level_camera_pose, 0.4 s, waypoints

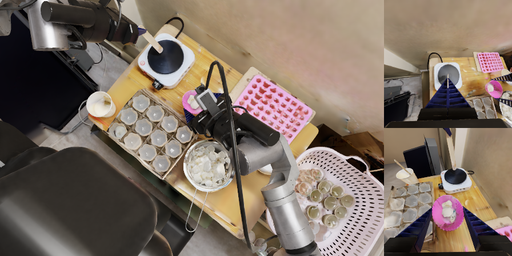R 7 795 235, -54 58 61, 76 1 66, 74. L -137 713 419, 56 73 38, 72 -21 -66, 2. Camera 935, 0 98 19, 100 0 0
R502699309446558561576501566074 L466678355556573538572479434002

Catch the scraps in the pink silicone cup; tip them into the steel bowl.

R503696293446558561577506563067 L466678355556573538572479434000
